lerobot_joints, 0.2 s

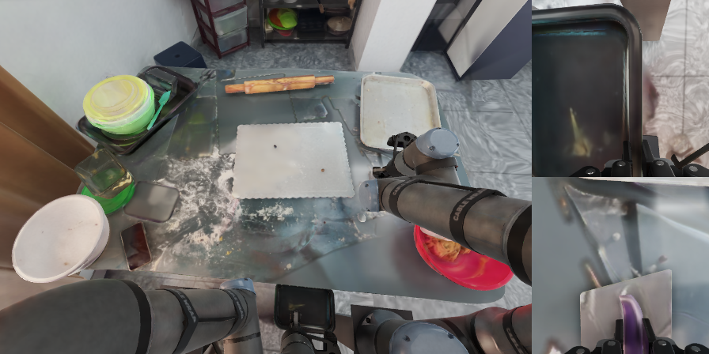R joints -80 -104 -133 -21 87 12, 486 -344 21, 21 -2 -98, -5 -100 1, 19. L joints -164 -104 -152 -12 100 16, 0 -45 -46, 17 0 -98, -98 0 -17, 12. Camera 70 4 773, 47 9 -88, 9 -99 -5
{"right_j1.pos": -79.8, "right_j2.pos": -103.8, "right_j3.pos": -133.1, "right_j4.pos": -21.2, "right_j5.pos": 87.1, "right_j6.pos": 12.2, "right_grip.pos": 22, "left_j1.pos": -164.3, "left_j2.pos": -104.0, "left_j3.pos": -151.6, "left_j4.pos": -11.7, "left_j5.pos": 99.9, "left_j6.pos": 15.6, "left_grip.pos": 14}

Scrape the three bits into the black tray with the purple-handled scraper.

{"right_j1.pos": -79.8, "right_j2.pos": -100.7, "right_j3.pos": -132.2, "right_j4.pos": -25.3, "right_j5.pos": 87.1, "right_j6.pos": 12.2, "right_grip.pos": 0, "left_j1.pos": -164.3, "left_j2.pos": -104.0, "left_j3.pos": -151.6, "left_j4.pos": -11.7, "left_j5.pos": 99.9, "left_j6.pos": 15.6, "left_grip.pos": 0}
